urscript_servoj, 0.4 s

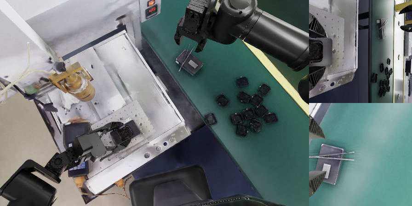R joints -85 -34 84 -76 -169 9 -87, 556 -175 104, 5 -5 -100, -64 -77 0, 57. L joints 24 72 -9 -130 37 8 -29, 308 121 40, 27 -84 -47, -95 -30 1, 53. Camera 208 38 754, 25 -6 -97, -23 -97 0
servoj([-1.4877, -0.5988, 1.4710, -1.3334, -2.9522, 0.1543, -1.5115]) # right
rq_move(100) # right
servoj([0.4131, 1.2504, -0.1611, -2.2604, 0.6463, 0.1428, -0.5012]) # left
rq_move(113) # left

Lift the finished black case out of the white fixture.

rq_move(98) # right
servoj([0.4033, 1.2362, -0.1778, -2.2463, 0.6293, 0.1383, -0.5100]) # left
